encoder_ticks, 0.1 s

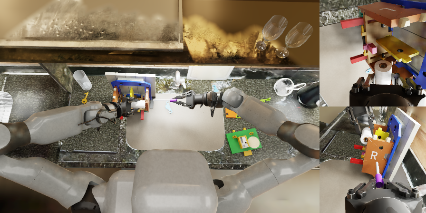R joints 64 31 -124 104 65 20 -34, 455 -85 170, 15 84 -52, 97 -2 24, 17. L joints 94 45 -46 -129 124 -6 -6, 421 91 194, 42 -51 -75, 86 -3 50, 39. Camera 50 -5 1217, 33 -1 -94, 1 -100 1
2773,2405,639,3234,2792,2272,1663,17,3119,2556,1521,579,3458,1977,1979,39

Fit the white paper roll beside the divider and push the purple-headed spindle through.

2681,2406,672,3162,2830,2410,1627,2,3119,2556,1521,579,3458,1977,1979,23
